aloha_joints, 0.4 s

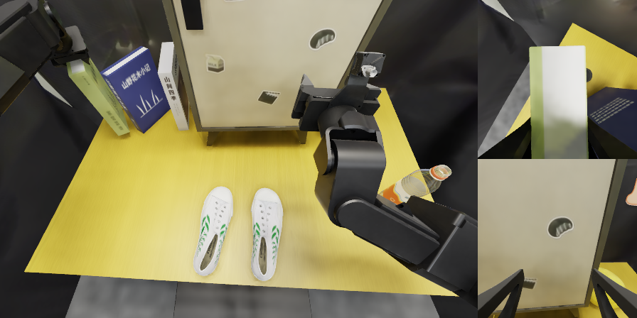R joints -21 25 58 -124 13 -63 54, 524 -134 392, 100 -5 -7, -5 -100 -1, 75. L joints 63 -35 -53 40 63 25 -59, 754 473 263, 39 19 -90, 44 -90 0, 38. Torso joints 12. Base. Camera 217 25 651, 50 -1 -87, 0 -100 1
[1.101, -0.612, -0.928, 0.690, 1.100, 0.430, -1.031, 0.38, -0.372, 0.430, 1.020, -2.157, 0.233, -1.106, 0.943, 0.75, 0.012, 0.000, 0.000, 0.000]

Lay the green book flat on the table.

[0.949, -0.811, -0.969, 1.169, 1.002, 0.570, -1.006, 0.00, -0.372, 0.430, 1.020, -2.157, 0.233, -1.106, 0.943, 0.76, 0.012, 0.000, 0.000, -0.003]
